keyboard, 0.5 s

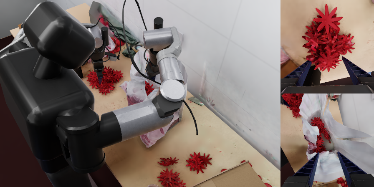R 93 874 855, 2 95 30, 92 -13 36, 64. L -235 1088 1076, 1 100 -1, 29 -1 -96, 103. Camera 1141, 0 75 66, 100 0 0

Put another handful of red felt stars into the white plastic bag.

L> f9
